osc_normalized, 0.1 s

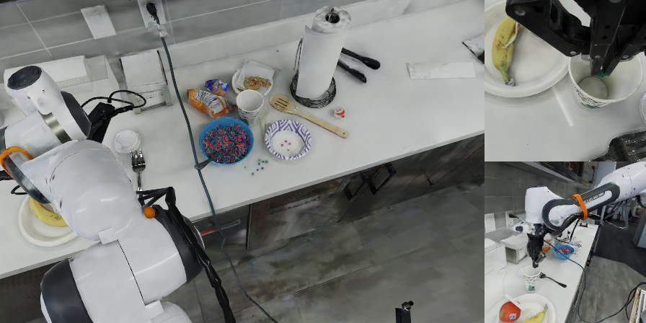R 560 317 151, 1 0 -100, 99 -16 1, 8. Camera 101 -113 1037, 45 0 -89, 1 -100 0

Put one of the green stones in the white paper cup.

[0.000, 0.000, 0.000, 0.000, 0.000, 0.000, 1.00]
